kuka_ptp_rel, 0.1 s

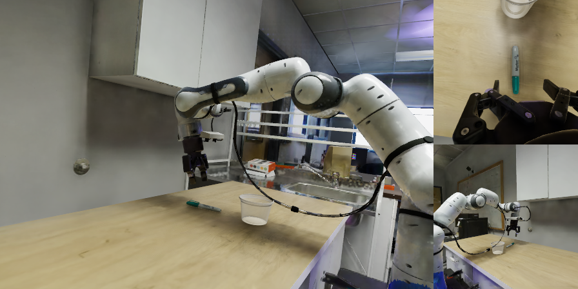R joints -2 40 0 -67 -3 89 -12, 660 -36 93, -30 -4 -95, -17 98 1, 87. Camera 88 748 289, 55 -84 -5, -83 -55 10

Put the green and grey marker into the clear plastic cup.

PTP_REL {A1 -0.03, A2 0.34, A3 0.03, A4 0.42, A5 -0.01, A6 -0.30, A7 -0.07}
GRIP(87.6)
